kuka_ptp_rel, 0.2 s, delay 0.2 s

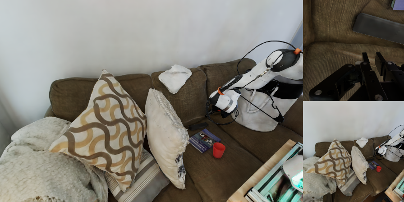R joints -36 73 18 -96 22 187 -62, 622 -225 100, 39 4 -92, -11 99 -1, 18. Camera 63 743 873, 69 -47 -55, -52 -85 7

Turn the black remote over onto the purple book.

PTP_REL {A1 -0.37, A2 0.17, A3 0.45, A4 0.01, A5 0.31, A6 0.31, A7 -0.68}
GRIP(18.0)
